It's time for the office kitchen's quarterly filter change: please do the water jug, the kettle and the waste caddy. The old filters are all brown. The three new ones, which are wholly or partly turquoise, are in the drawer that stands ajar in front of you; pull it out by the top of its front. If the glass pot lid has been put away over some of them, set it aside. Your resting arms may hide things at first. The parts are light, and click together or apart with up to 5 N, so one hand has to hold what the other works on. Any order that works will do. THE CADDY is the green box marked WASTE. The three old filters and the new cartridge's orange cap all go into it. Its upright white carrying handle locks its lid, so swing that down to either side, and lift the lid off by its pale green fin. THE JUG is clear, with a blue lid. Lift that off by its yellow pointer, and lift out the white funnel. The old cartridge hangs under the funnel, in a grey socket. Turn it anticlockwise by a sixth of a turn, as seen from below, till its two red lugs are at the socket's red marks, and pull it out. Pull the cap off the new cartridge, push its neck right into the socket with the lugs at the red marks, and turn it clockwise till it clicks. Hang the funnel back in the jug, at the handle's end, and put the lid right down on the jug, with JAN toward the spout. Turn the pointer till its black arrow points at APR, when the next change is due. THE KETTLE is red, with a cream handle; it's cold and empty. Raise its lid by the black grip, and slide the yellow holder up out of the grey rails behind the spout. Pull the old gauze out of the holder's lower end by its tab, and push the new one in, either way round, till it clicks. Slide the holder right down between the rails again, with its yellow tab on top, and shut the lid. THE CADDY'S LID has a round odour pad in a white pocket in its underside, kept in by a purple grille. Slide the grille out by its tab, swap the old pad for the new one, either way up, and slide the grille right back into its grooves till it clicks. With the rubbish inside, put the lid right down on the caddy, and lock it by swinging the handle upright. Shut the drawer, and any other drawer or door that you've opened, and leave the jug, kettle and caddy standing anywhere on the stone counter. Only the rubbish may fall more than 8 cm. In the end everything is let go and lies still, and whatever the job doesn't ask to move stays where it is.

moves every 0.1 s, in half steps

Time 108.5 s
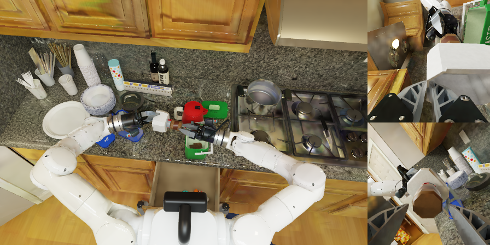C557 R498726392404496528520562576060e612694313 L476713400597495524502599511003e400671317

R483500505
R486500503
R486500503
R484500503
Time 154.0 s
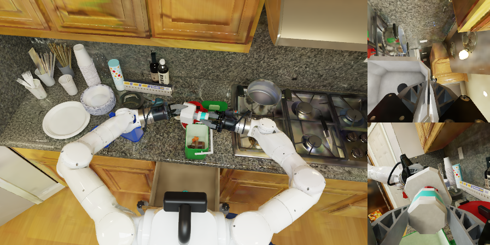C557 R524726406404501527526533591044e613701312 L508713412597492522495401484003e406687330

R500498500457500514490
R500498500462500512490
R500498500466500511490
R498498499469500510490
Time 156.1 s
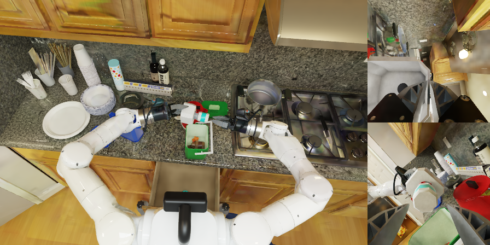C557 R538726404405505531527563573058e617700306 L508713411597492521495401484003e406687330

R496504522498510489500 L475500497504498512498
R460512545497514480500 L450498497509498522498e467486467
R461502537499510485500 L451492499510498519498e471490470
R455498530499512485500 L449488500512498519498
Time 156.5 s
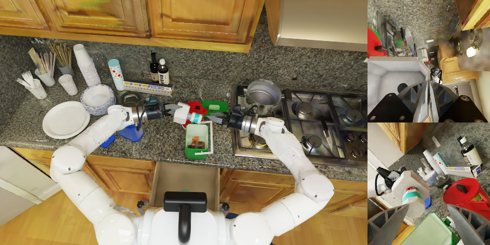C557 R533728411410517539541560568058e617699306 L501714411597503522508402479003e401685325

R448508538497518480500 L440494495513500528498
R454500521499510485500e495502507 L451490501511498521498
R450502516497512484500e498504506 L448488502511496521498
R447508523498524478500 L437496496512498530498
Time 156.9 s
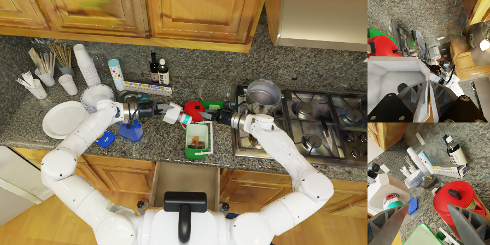C557 R525731418419530551558555560058e616698308 L490713410595520523526407472003e398681319

R451500505499512485500 L452490502510498521498
R452498497499512485500 L452486502511498521498
R454510509496524477500 L437494496512500532498
R451502495499512487500 L452488502510498521498e501468481
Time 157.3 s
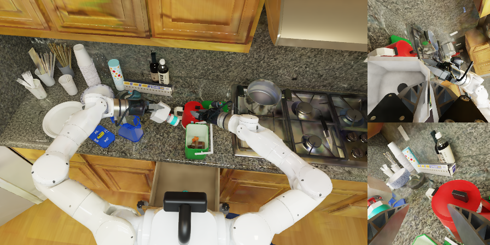C557 R515732420431541560572548551058e614695311 L479712410590534526541416466003e395677314

R453500494499512485500 L456482505510498519498e504462482
R461516503496526477500 L439494499509500533498
R435512491496524475500 L428478504514498537498
R439516492497526473500 L432472505515498535498
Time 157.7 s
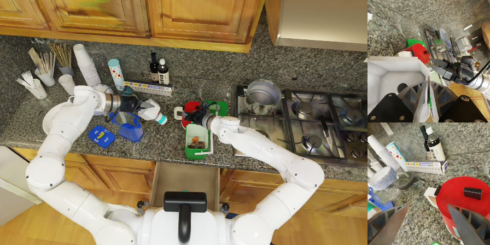C557 R507735421451552570587536534058e607692320 L467710409581551529559429461003e396670310

R444518496497526473500e429490572 L435474504510498536498e527434480
R444520495496526475500e416494573 L434476506510498538498e542420484
R451522499496526477500 L433482507510498538498
R456524503496526477500 L435488508510498536498
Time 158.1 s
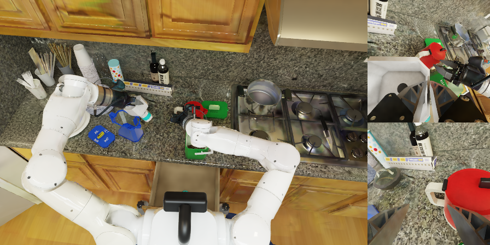C557 R498740420476561575597520514058e589690334 L454707410566567533574449457003e402658307

R467524509497524480500 L440498506507498532498
R472526511496522482500 L445502503507500532498e532458488
R481528517496522482500 L445506503508500531498e532458488
R480526518498520482500 L444510503506498530498
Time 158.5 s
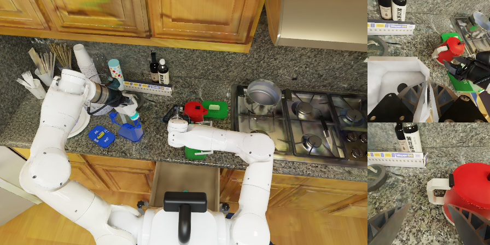C557 R492745423497565576600507498058e570688342 L443707411550578537583468455003e407651305

R491522520500514489500 L451512501506498525498
R499520521498508495500 L459514502504500523498
R507520522500506496500e476486502 L461514501505500521498e532470493
R504520518500504496500e474482501 L461514503505500521498e538464490
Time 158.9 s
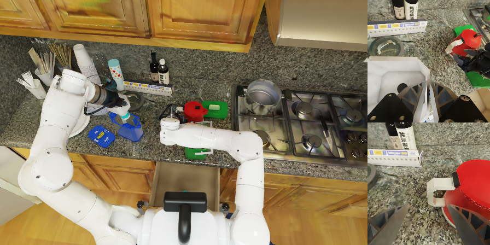C557 R491750426504566575600503492058e561688344 L435710412538583540587482454003e410648303

R503516520500504494500 L460514498503498520498
R502514522500506496500 L468512499503498516498
R500510511 L484506498501500509498
R503506503 L485506501502500507498e528482500
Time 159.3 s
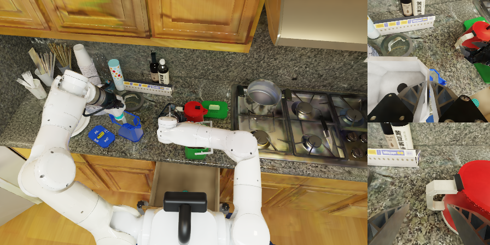C557 R491752429508565575599500490058e557687344 L431712412531585542588490454003e413645302

Re494484498 L482506502503500510498e532478501
Re494480498 L475510499500498511498
R501496503 L478508501501500509498
L480508501503500510498
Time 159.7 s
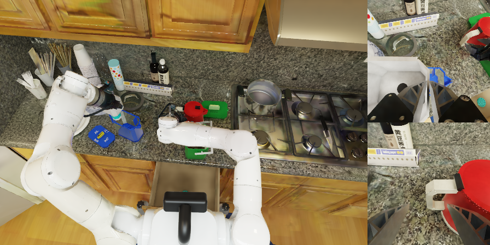C557 R491752429508566575599500490058e557685344 L428713412527586543589496454003e417642302

L483508500503500510498e520486497
L485504499502500507498e523486500
L488502498500498506498
Re494486498 L492500499
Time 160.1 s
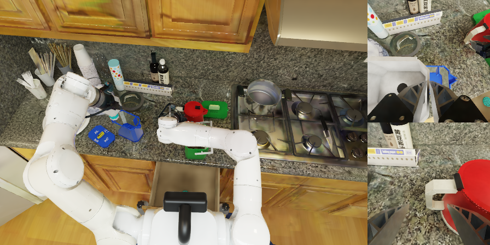C557 R491752429508566575599500490058e557685344 L426714412524587544589499454003e419641302

Re494486498 L496500500
L496500500
L496500500
L494500500
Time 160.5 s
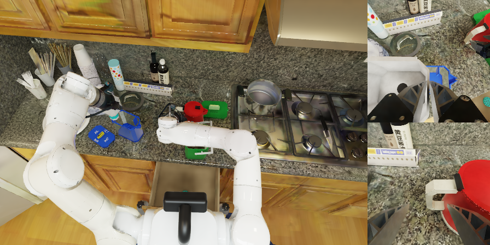C557 R491752429508566575599500490058e556684343 L426714412523587544589500454003e420641302

L496500500
hold
hold
hold
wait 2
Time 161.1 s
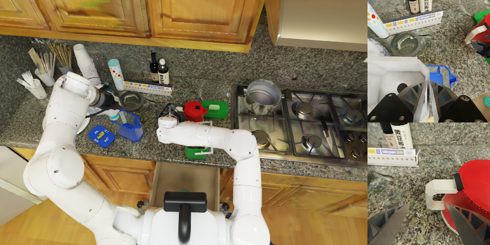C557 R491752429508566575599500490058e556684343 L426714412523587544589500454003e420640302

R500506506500500500467 L518504502
R500512513500500500467 L538508507
R503518516500500500480 L549516507498502499498
R503518516 L543524505e528494517
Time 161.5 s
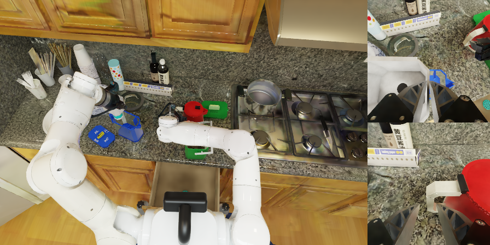C557 R491754432507566575599501490026e555685344 L432716414523587544589500454003e422640303

R505518517 L533532504496500500498e524496515
R503518516 L523538502
R505518517 L513538500
R503516516 L510538497
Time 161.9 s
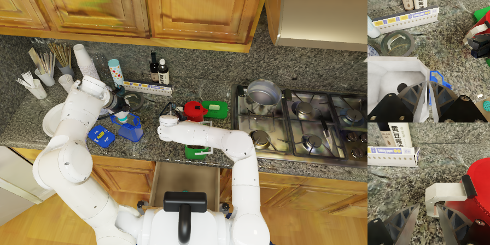C557 R492757435507566575599501490026e554687344 L435723414521588543589500455003e424640306

R503514514 L505536498
R502512511 L503536497
R502512511 L503530497
R502512511 L503526499
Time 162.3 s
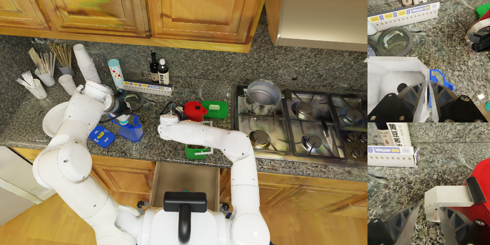C557 R492759438507566575599501490026e553689344 L436728414522588543589500454003e423641307

R502508507 L503516499
R502504501 L501516498
L503516499
L503518497
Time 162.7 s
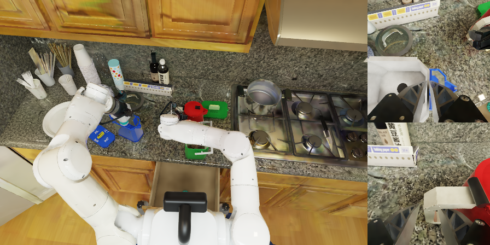C557 R492760438508566575599501490026e553689345 L436731414522588543589500454003e423641307

L503516499
L501516498
L501518498
L501514498
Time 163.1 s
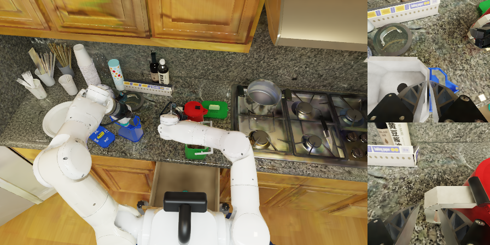C557 R492760438507566575599500490026e553689345 L436734414522588543589500454003e423642308

L503506499
hold
hold
hold
R500500500500502500475 L503510499
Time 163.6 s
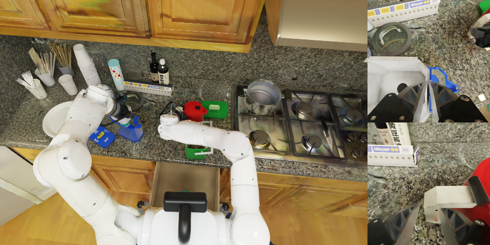C557 R492760438508566575599500490019e553689345 L436734414522588543589500454003e422642308

R500500500500502500475 L503518499
R497500501500500500488 L501524498
R497500501500500500488 L501524498
R497500501500500500488 L501528498
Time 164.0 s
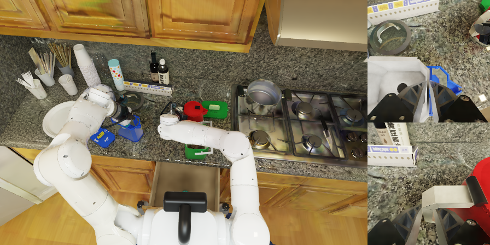C557 R492760438508565575599500489013e553689345 L436739414522588543589500454003e422643309

L501532498
L501534498
L501534496
L501530496
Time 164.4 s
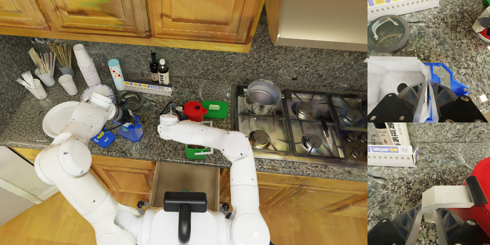C557 R492760439508565575599500489013e552689345 L436745414522588543589500454003e421645311

L501524498
L501516498
L503514499
L503516499
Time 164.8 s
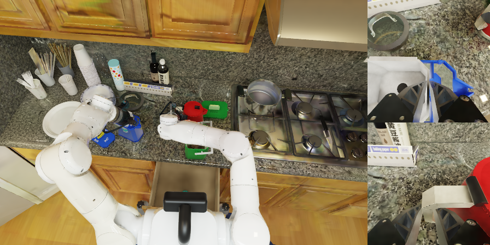C557 R492760439508565575599500489013e552689345 L436748414522588543589500454003e421646312

L503514499
L503512499
L503514499
L503512499
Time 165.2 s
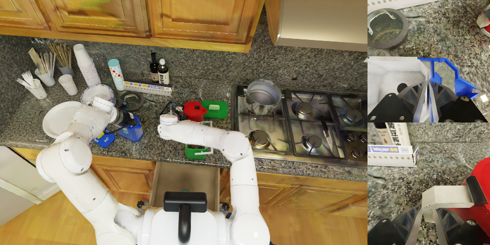C557 R492760439508566575599500489013e552689345 L436750414522588543589500454003e420646313

L503506499
L503504499
L503502499
L503502499
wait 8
R489488500 L501502498500500500516
R476476502 L501502498500500500516
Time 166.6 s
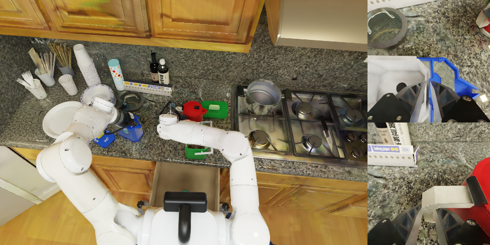C557 R491760438508566575599500490013e551689345 L436751414522588542589500454011e420646313

R464476504 L493476489500500500511
R467478509 L485450482
R471484509 L477434477
R473490509 L474432473
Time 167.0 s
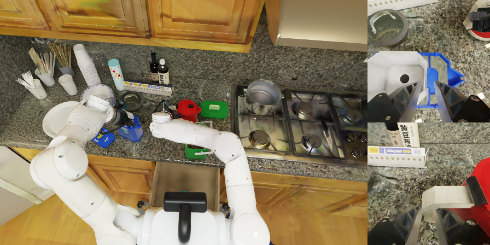C557 R483758439507566575600500490013e544690344 L434743409523588541589499454017e419643307

R485492507 L480450484
R487494506 L462474488503502503500
R485496507 L439490482499506502500
R487496506 L448492490
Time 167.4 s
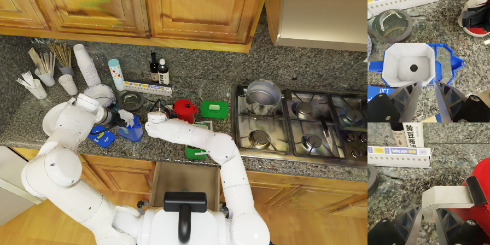C557 R478758439507566575600500490013e539691343 L426738405523589540588499452017e417642303

R487498506 L448502498501500503500
R485498507 L438512494501504503500
R488496504e485516499 L450510497
R496500505e496518500 L452516497499500502500
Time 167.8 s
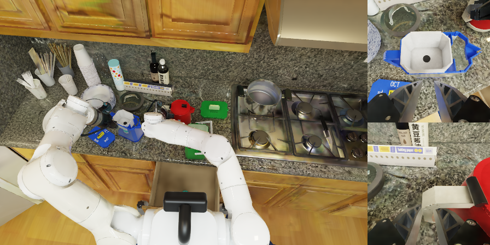C557 R474758439507566575600500491013e535693343 L417740404523589540587500450017e413645303

R504506506 L444522496499504502500
R504510506 L429530495499504502500
R500508504 L434528495499504502500
R502504505 L437526496
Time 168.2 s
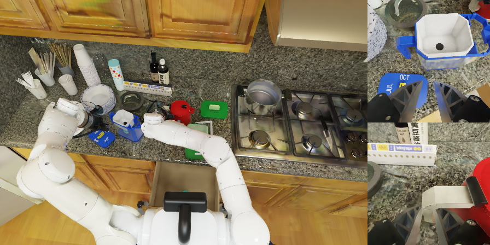C557 R474760440508566575599500490013e535695343 L406745403524589538585500447017e409649305

R503500503 L439524497497502501500
R504500501 L442524496497504501500
R504500501 L442524496
R504500501 L448526496499502504500
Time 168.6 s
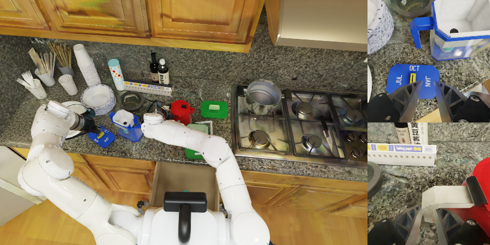C557 R474760440508566575599500490013e534695343 L395750402525590536583499444017e406654308

R504500501 L453526500
L461528503499502502500
L467530503
L471532504499502502500
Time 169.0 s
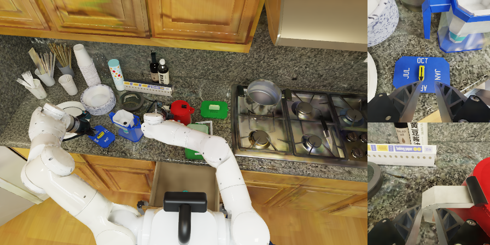C557 R474760440508566575599500490013e534695343 L388756402525590535582500443017e404659311

L473530505
L482518504
L492516504500502500500
L499516508
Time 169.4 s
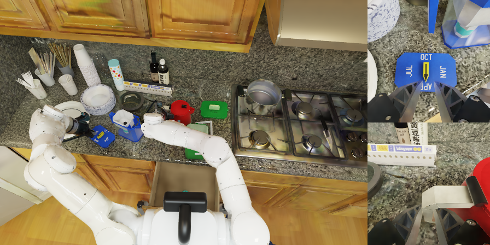C557 R474760440508566575599500490013e535695343 L386760403525590534582499442017e403663314

Re504512501 L498512506
Re504512501 L498510506
L498510510
L499512508
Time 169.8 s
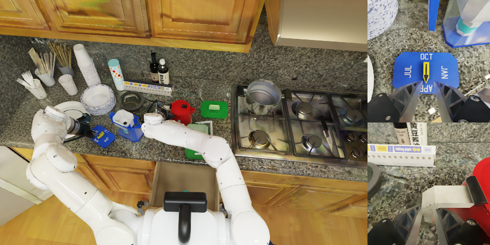C557 R475760440508565575599500489013e535697343 L386763404525591534582499442017e403665315

L499512508
L499512508
L500512506
L500508506
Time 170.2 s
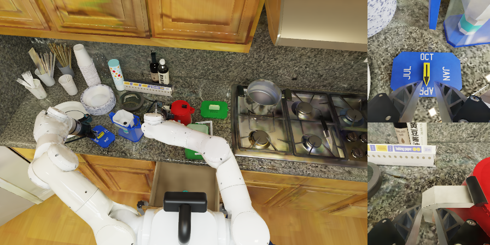C557 R475760440508566575599500489013e535697343 L386766405525591534582499442017e403666316

L499502504
L499498504
L497496503
L497496503
L499496504
L499498504
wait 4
R500500500500500500514 L502510505499502502518
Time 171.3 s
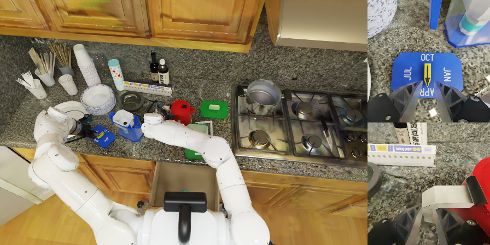C557 R475760440508566575599500489014e535696343 L386766405525591535582500442021e403667317

R500500500500500500511 L505520510499500502518
R499482480500500500508 L507528511500500500510
R496464460 L505528508
R496448452 L504524506
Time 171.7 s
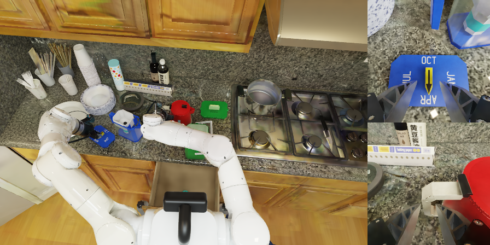C557 R475756435508566575599500489023e538694343 L387771408524590535581500442035e403669319

R501444451 L503520503
R503454463498500499500 L503514503
R516452478 L503512503
R536446490499500497500 L503512503
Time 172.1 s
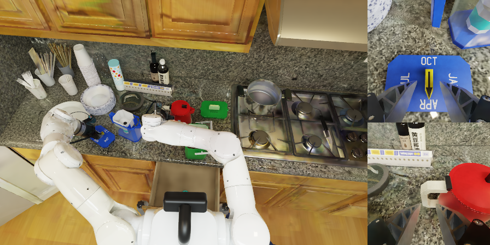C557 R477746429509567574599499489023e543687344 L388773409525590535581500442035e403671321

R546440496500502496500 L503512503
R547448500497500497500e535448492 L503510503
R554454509496500499500e540448489 L503510503
R565454520500502496500 L503510503
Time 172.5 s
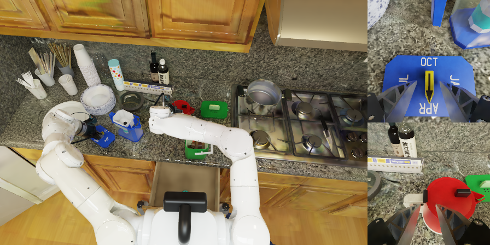C557 R488736429511568572599497488023e551679342 L388775409525590535581500442035e403672322

R566470518495500496500 L502506501
R566484518492500497500
R556488516
R554496516494500500500e531480490
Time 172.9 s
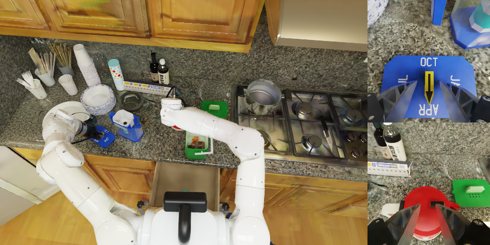C557 R500733433512571569599495489023e560676341 L388776409525591535581500442035e404672322

R561504518492500499500e534480489
R557500519494502498500
R555508518494502500500
R560514518494500500500
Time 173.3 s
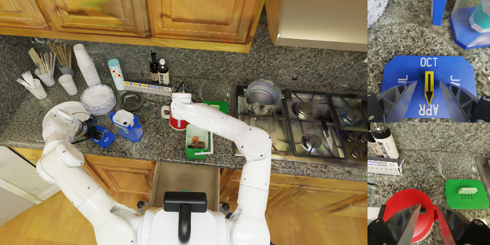C557 R511734436512575566599494490023e565675340 L388776409525591535581500442035e404672322

R552512515
R550516514494502500500
R556522516492500499500
R550514514
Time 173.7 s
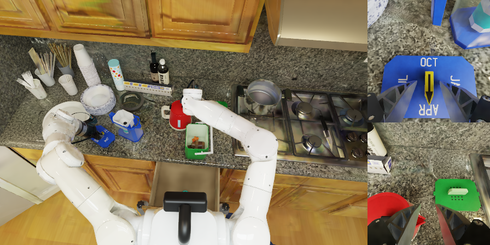C557 R522737439513577562599493489023e571676339 L388776409525591535581500442035e404672322

R541520509
R544528508498500499500
R561538508
R555538507496500500500
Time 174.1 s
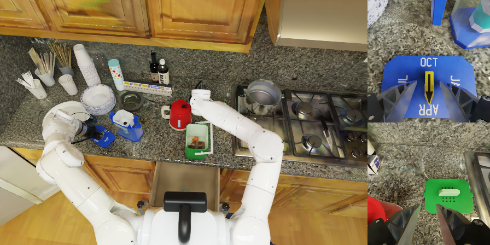C557 R531742441513578562599493489023e576678338 L388776409525591535581500442035e404672322

R547538505
R545538504
R541538504
R537540505
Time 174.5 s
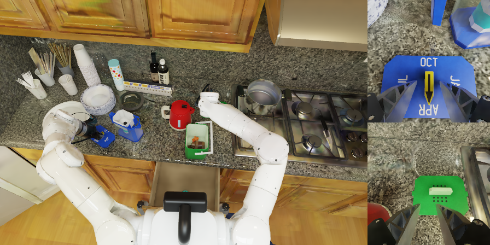C557 R540749442512578561599493489023e581681337 L388776409525591535581500442035e404672322

R531536507
R529536508
R526536512e509528503
R528534510e508528503
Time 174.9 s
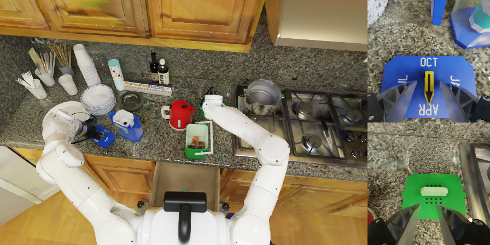C557 R545756444513578561599492489023e583685337 L388776409525591535581500442035e404672322

R515522506
R510516508
R509518512
R506516507
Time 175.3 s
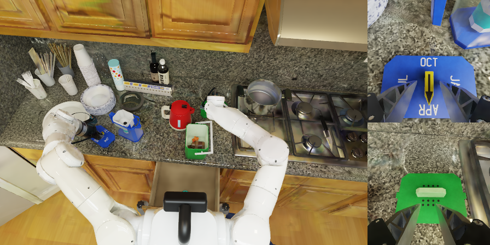C557 R547760446512579561599493489023e584688337 L388776409525591535581500442035e404672322

R502514505
R501514509
R503516510
R505514508
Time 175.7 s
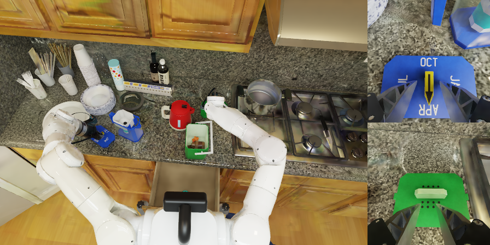C557 R548762448512579561599493489023e583689338 L388776409525591535581500442035e404672322

R505514508
R504514508
R502512505
R501506503
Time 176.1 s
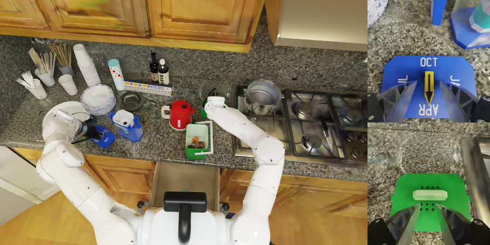C557 R549764449512579561599493489023e582690338 L388776409525591535581500442035e404672322

hold
hold
hold
R500504500501502498540 L500500500500500500465
